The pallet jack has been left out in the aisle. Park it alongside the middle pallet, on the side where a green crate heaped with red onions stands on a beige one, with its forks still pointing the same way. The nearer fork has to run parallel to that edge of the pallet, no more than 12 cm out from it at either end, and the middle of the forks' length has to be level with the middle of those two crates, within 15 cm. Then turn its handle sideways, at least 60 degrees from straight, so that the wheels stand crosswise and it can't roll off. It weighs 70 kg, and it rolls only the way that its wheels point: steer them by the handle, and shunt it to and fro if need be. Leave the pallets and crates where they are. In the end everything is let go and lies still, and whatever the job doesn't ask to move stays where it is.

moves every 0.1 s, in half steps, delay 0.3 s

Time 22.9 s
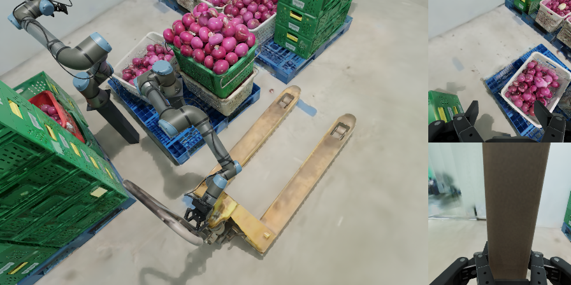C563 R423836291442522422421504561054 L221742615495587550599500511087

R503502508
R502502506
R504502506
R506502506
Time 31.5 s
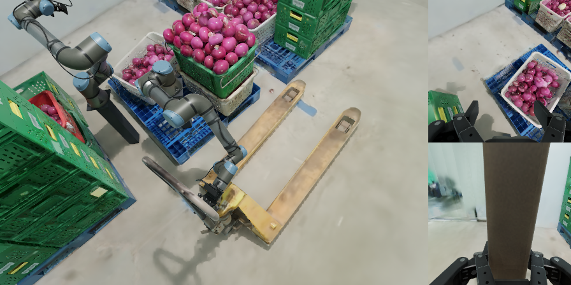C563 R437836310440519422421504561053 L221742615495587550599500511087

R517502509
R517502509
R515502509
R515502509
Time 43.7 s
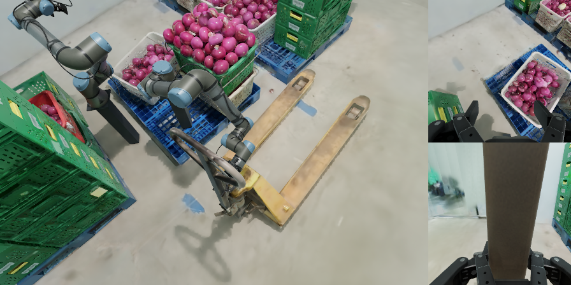C563 R462836340440519422421504562054 L221742615495587550599500511087

R511500509
R513502511
R513500511
R513500511
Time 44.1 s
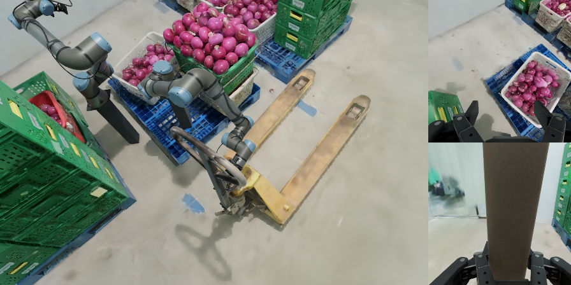C563 R463836341440519422421504562054 L221742615495587550599500511087

R513500511
R513500511
R511500511
R513502511
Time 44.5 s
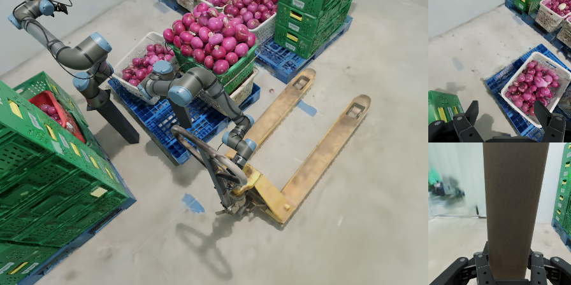C563 R464836342440519422421504562054 L221742615495587550599500511087

R511502511
R511500511
R511500511
R513500511
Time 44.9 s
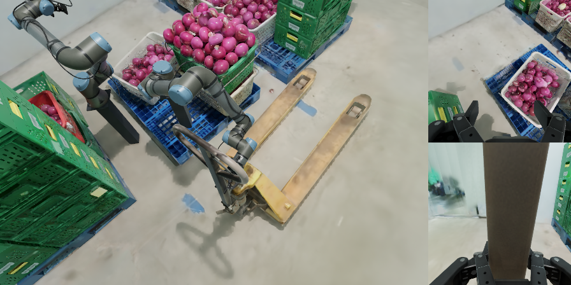C563 R465836344440519422421504561054 L221742615495587550599500511087

R513500511
R513500511
R511500509
R509500507
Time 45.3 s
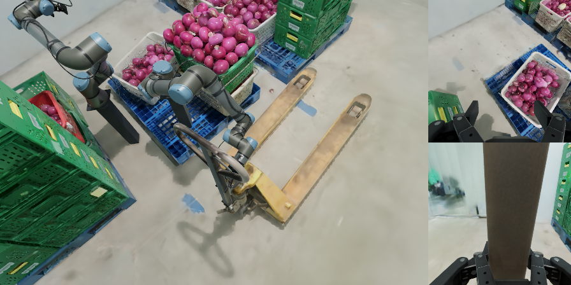C563 R466836345440519422421504562054 L221742615495587550599500511087

R509502507
R509502507
R509500507
R511500509
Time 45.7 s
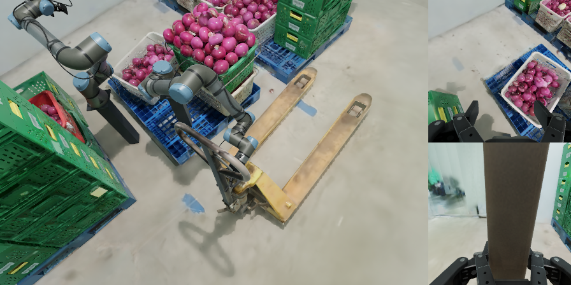C563 R467836346440519422421504561054 L221742615495587550599500511087

R511502509
R509502507
R509500507
R509500507
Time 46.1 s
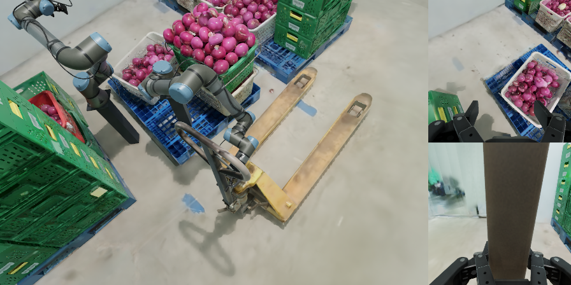C563 R467836347440519422421504562054 L221742615495587550599500511087

R509502507
R509500507
R511500507
R511500509
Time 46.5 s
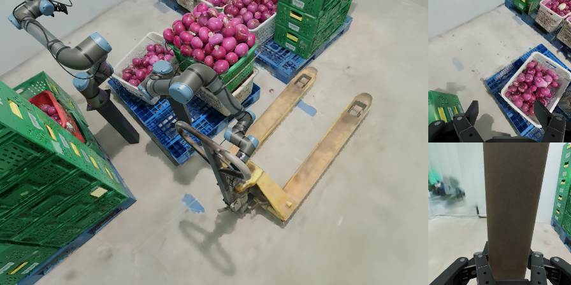C563 R468836347440519422421504562054 L221742615495587550599500511087

R511500509
R509502507
R509500507
R506500506
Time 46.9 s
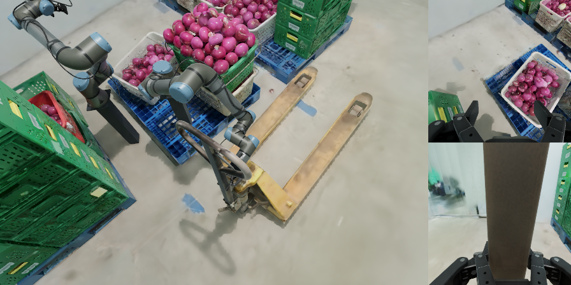C563 R468836348440519422421504562054 L221742615495587550599500511087

R506502506
R506500506
R506500506
R506500504
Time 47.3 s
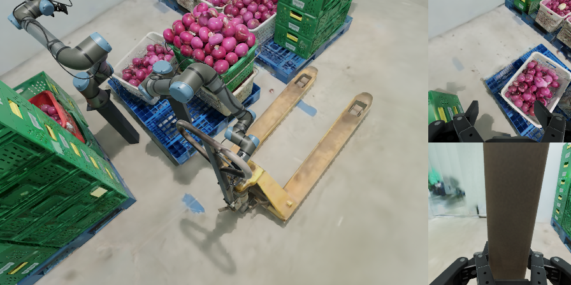C563 R469836348440519422421504561054 L221742615495587550599500511087

R506500504
R506500504
R506500504
R506500504
R506500504
R506500504
R506500504
R506500504
R506500506
R508500505
R509502507
R511500509
R511500509
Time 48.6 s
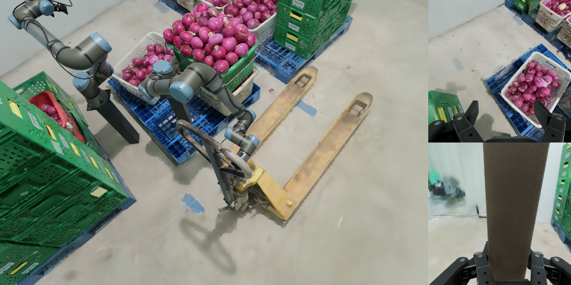C563 R469836349440519422421504562054 L221742615495587550599500511087

R513502509
R513502509
R511500511
R513500511
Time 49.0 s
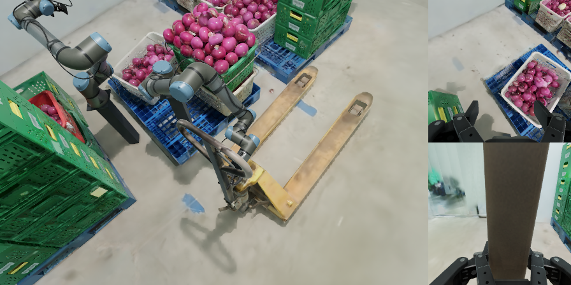C563 R469836349440519422421504562054 L221742615495587550599500511087

R513502511
R513500511
R513500511
R513502511
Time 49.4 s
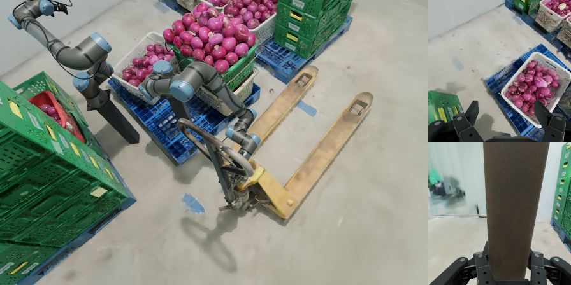C563 R470836350440519422421504562054 L221742615495587550599500511087

R513500511
R513500511
R513502511
R513502511
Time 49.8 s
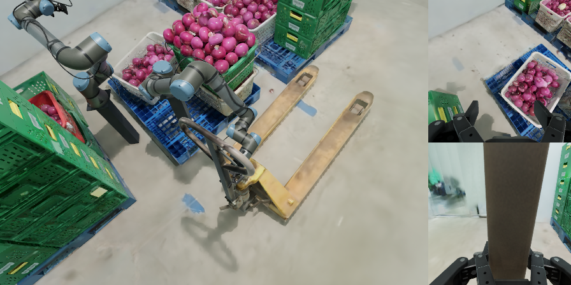C563 R471836352440519422421504561054 L221742615495587550599500511087

R511500509
R511500511
R511502511
R513502511
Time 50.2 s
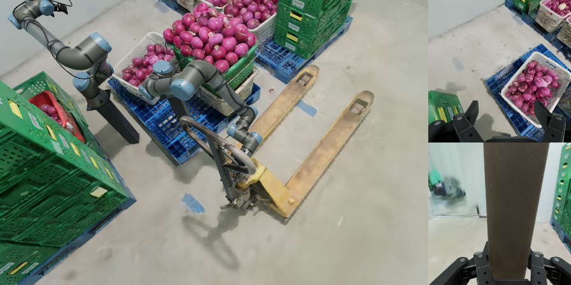C563 R472836353440519422421504561054 L221742615495587550599500511087

R513500511
R513500511
R513500511
R513502511
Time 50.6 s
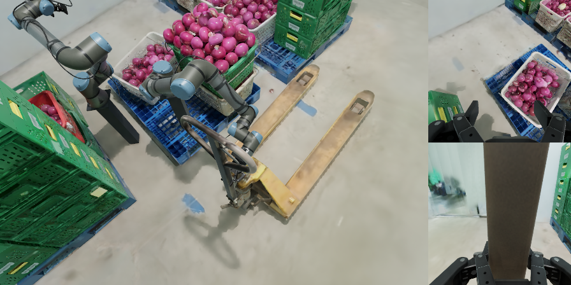C563 R473836354440519422421504561054 L221742615495587550599500511087

R513502511
R513500511
R513500511
R513500511
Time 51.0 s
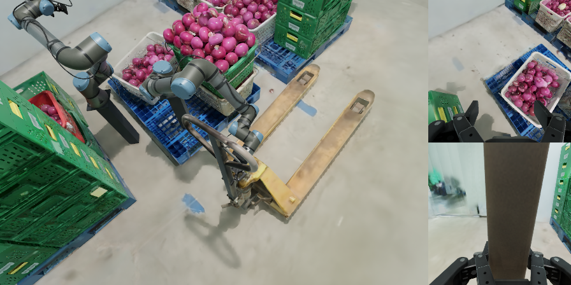C563 R474836355440519422421504561054 L221742615495587550599500511087

R513500511
R513500511
R511500511
R513500511
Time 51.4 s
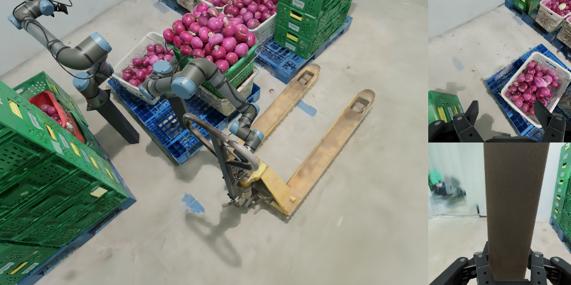C563 R476836357440519422421504561054 L221742615495587550599500511087

R513500511500502500490
R511500511
R511500511
R513502509
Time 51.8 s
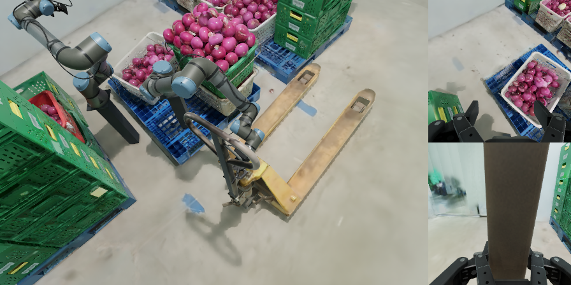C563 R476836358440519422421504561054 L221742615495587550599500511087

R513502511
R513502511
R513502513
R513502513
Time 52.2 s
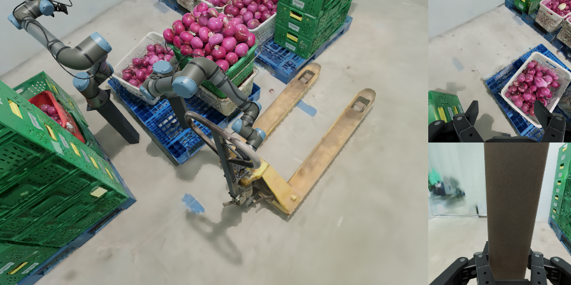C563 R477836359439519423422504562054 L221742615495587550599500511087

R513502513
R513502511
R511502511
R511502511
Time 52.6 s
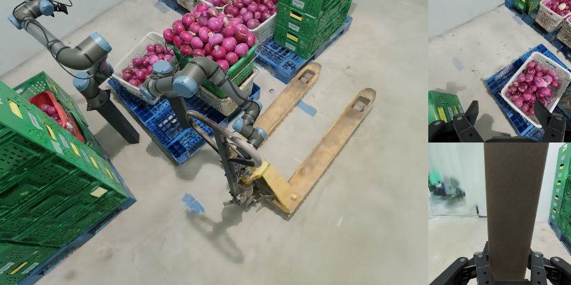C563 R479836360439518423422504562053 L221742615495587550599500511087

R513502511
R513502511
R513502511
R513502513
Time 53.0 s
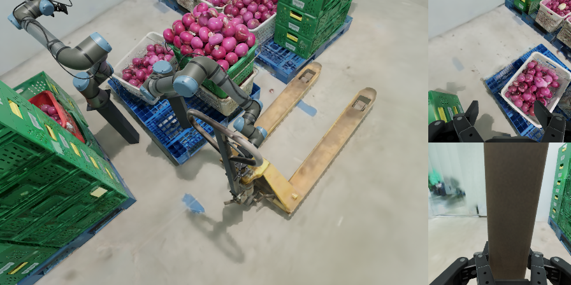C563 R480836361439518423422504562053 L221742615495587550599500511087

R511502511
R511502513
R511502511
R511502511
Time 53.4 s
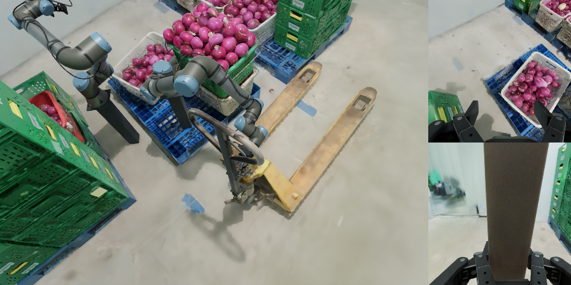C563 R481836362439519423422504562053 L221742615495587550599500511087

R511502511
R511502511
R513502513
R513502513
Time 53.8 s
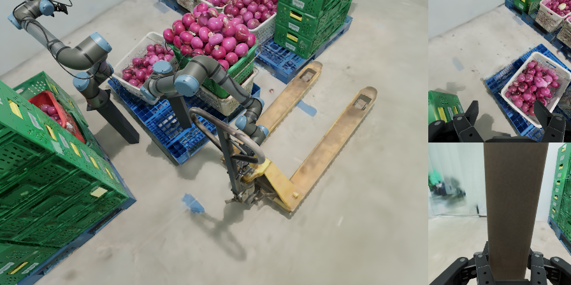C563 R482836364439519423422504562054 L221742615495587550599500511087

R513502513
R500500500
R500500500
R491500489
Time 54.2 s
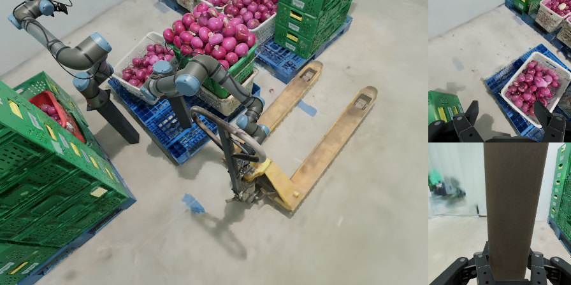C563 R483836365439519423422504562053 L221742615495587550599500511087

R493500492
R496500494
hold
hold
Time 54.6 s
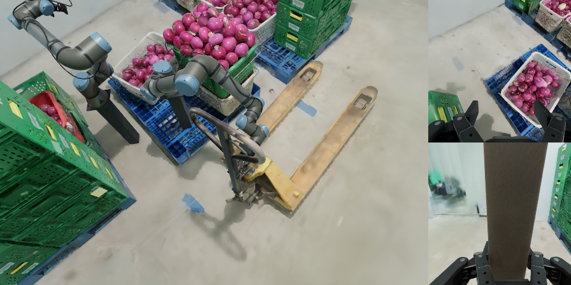C563 R482836364440519423422504562053 L221742615495587550599500511087

R500500502
R504500506
R505500508
R507500508
R504500506
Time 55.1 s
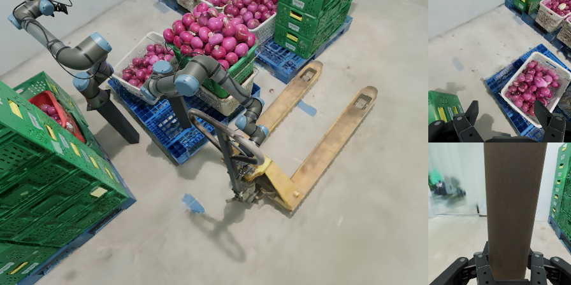C563 R482836364440519423422504562053 L221742615495587550599500511087

R504500506
R504500506
R504500506
R504500506
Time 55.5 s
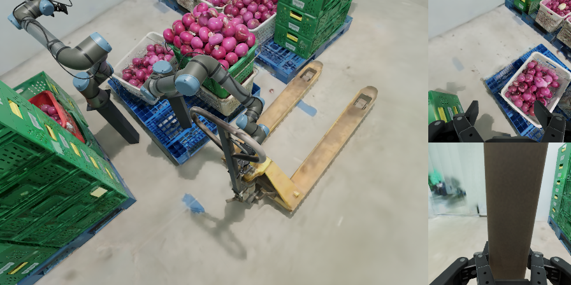C563 R483836365440519423422504562053 L221742615495587550599500511087

R507500508
R509500507
R509500509
R511500509
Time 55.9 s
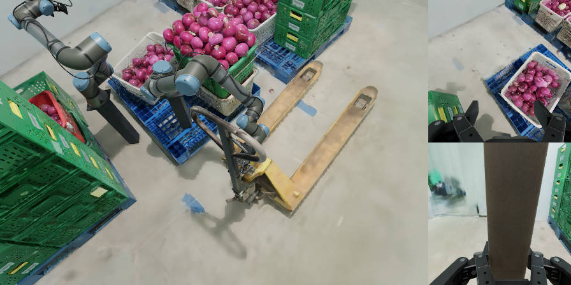C563 R483836365439519423422504562053 L221742615495587550599500511087

R513500511
R513500513
R515500513
R500500500
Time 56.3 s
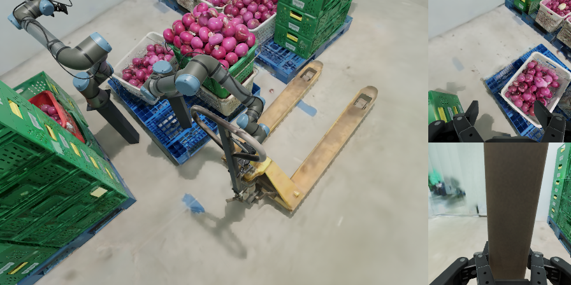C563 R483836366439519423422504562053 L221742615495587550599500511087

R500500500
R491500487
R491500491
R487500485
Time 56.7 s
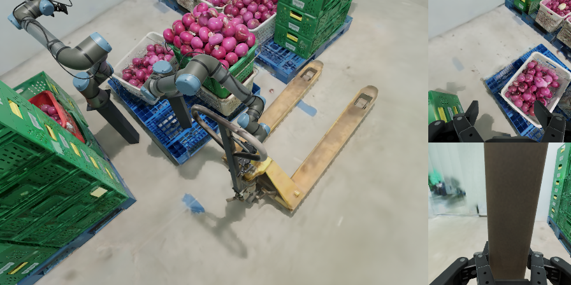C563 R484836366439519423422504562054 L221742615495587550599500511087

R485500483
R480500477
R480498477
R480498477
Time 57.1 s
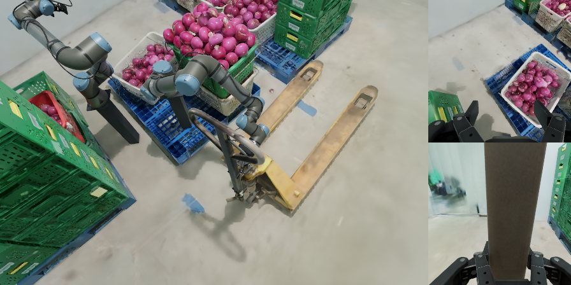C563 R482836364440519423422504562054 L221742615495587550599500511087

R480496477
R478496475
R478496475
R480494475
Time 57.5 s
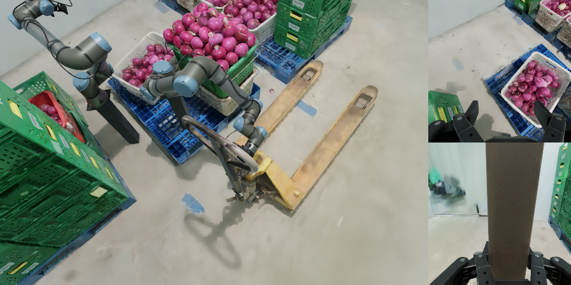C563 R479836361440519423422504562053 L221742615495587550599500511087

R480494475
R487492483
R487492485
R487492485
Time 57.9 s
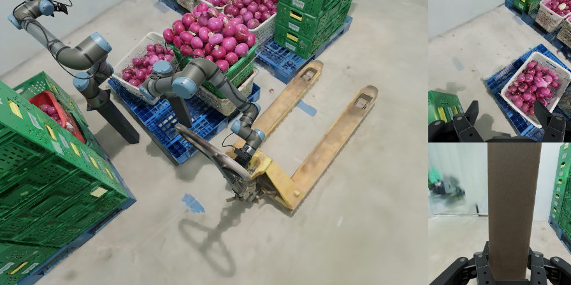C563 R476837358440520423422504562054 L221742615495587550599500511087

R491492491
R490492495
R496492496
R498492498
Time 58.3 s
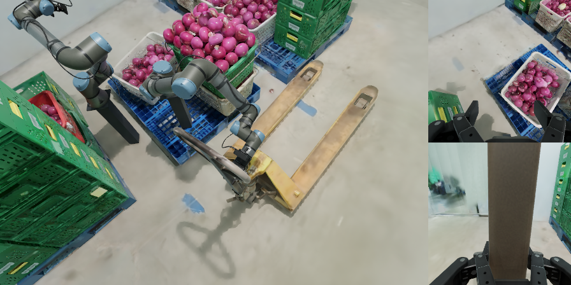C563 R476837356440520423422504562053 L221742615495587550599500511087

R498492498
R500492502
R504490506
R511490511
R515488515
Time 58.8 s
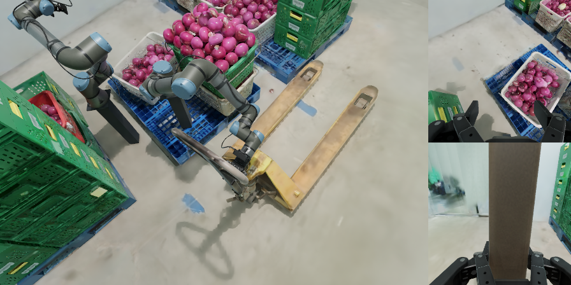C563 R475837356440519423422503562053 L221742615495587550599500511087

R520488521
R522490523
R522490523
R520492521
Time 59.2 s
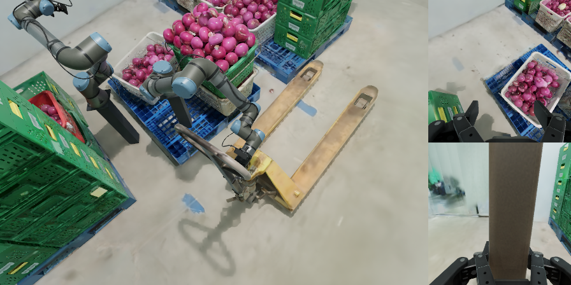C563 R477836358439519423422503562054 L221742615495587550599500511087

R519492519
R517494515
R513494509
R511494507
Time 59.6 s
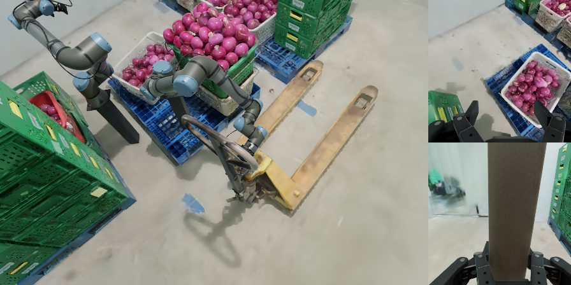C563 R480835362439519423422503562054 L221742615495587550599500511087

R509496507
R508496505
R506496506
R506496504
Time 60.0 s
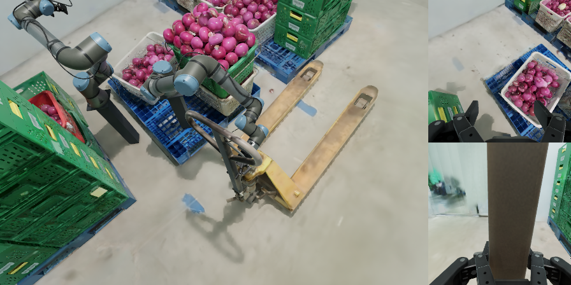C563 R482835364439519423422503562054 L221742615495587550599500511087

R506496504
R506496504
R506496504
R506496504
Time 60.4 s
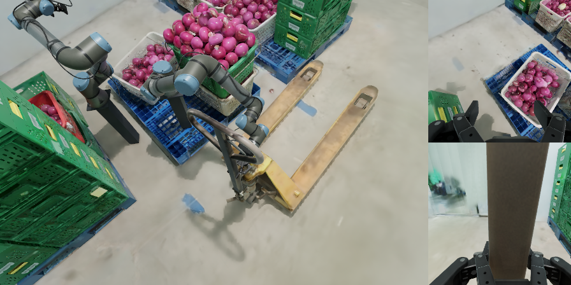C563 R482835365439519423422503562054 L221742615495587550599500511087

R506496504
R506496504
R506496504
R506496504
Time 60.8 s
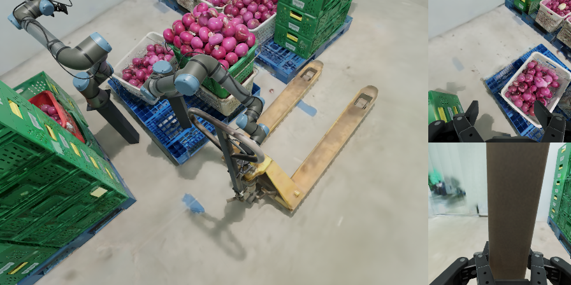C563 R483835365439519423422503562053 L221742615495587550599500511087

R506498504
R506498506
R508498505
R509498507
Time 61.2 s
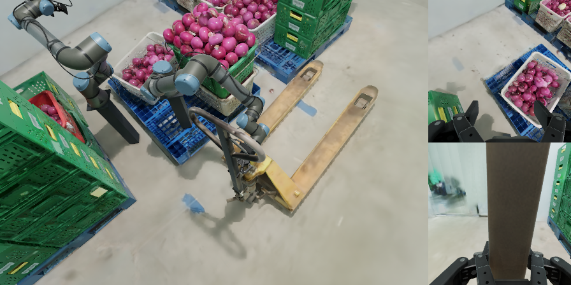C563 R483835366439519423422503562053 L221742615495587550599500511087

R509498507
R509498507
R511498507
R511498509
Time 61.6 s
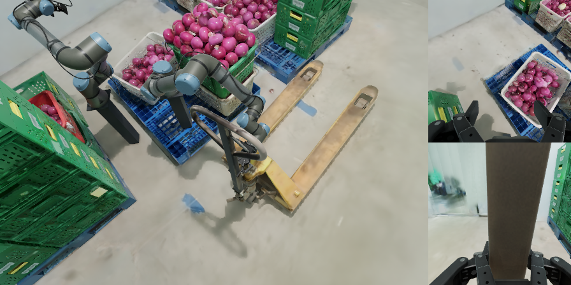C563 R484835366439519423422503562053 L221742615495587550599500511087

R513498509
R513498509
R513498511
R515498511
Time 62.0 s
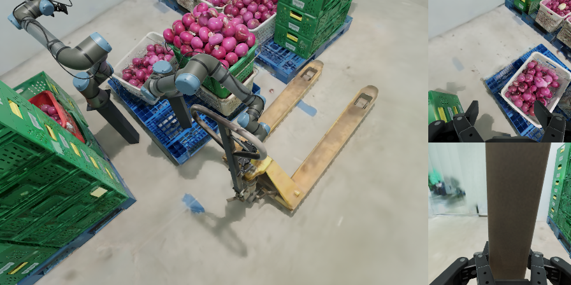C563 R484835367439519423422504562053 L221742615495587550599500511087

R500500500
R500500500
R493500490
R493500492
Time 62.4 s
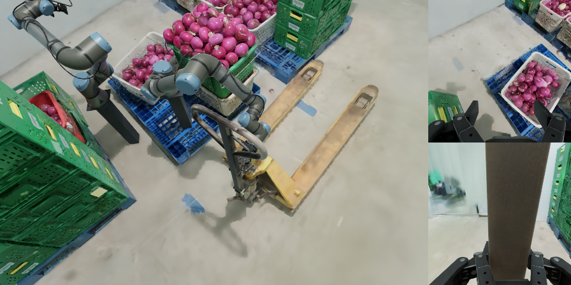C563 R485835368439519423422503562053 L221742615495587550599500511087

R494500494
hold
hold
hold
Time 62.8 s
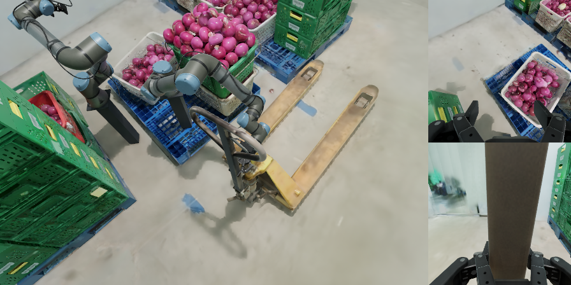C563 R484835367440519423422504562053 L221742615495587550599500511087

R502500502
R504498504
R506498506
R508498505
R506498504
R506500504
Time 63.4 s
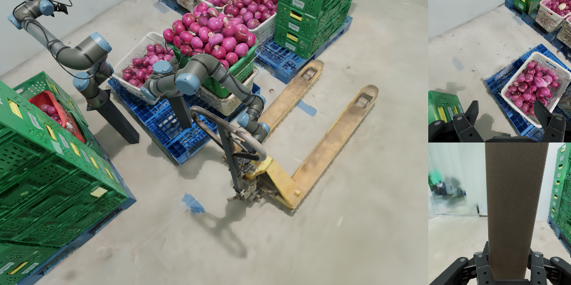C563 R484835367440519423422504562053 L221742615495587550599500511087

R506500504
R506500504
R506500502
R506500502
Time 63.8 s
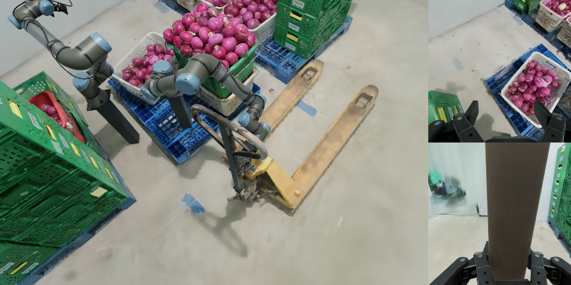C563 R485835368439519423422503562053 L221742615495587550599500511087

R508500503
R508500505
R508500505
R511500507
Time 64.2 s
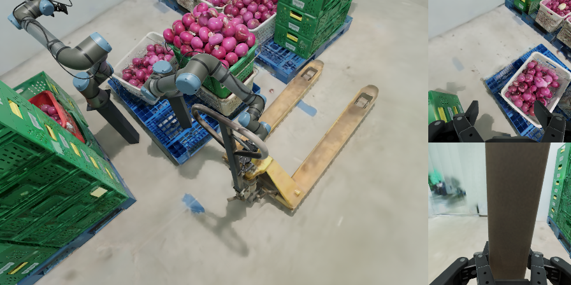C563 R485835368439519423422503562053 L221742615495587550599500511087

R511500509
R511500509
R513500509
R513500509
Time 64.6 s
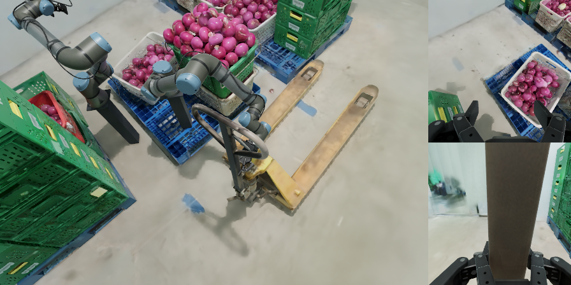C563 R485835368439519423422503562053 L221742615495587550599500511087

R513500509
R511500507
R511500507
R513500509
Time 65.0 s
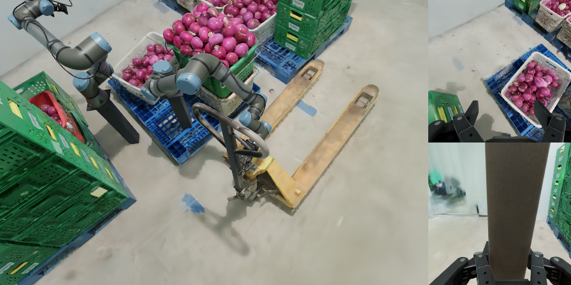C563 R486835369439519423422504562053 L221742615495587550599500511087

R513500509
R513500509
R513500509
R511500509
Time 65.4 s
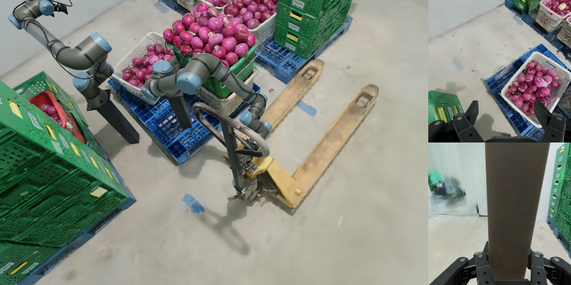C563 R487835370439519423422504563053 L221742615495587550599500511087

R511500509
R513500509
R513500509
R511500507
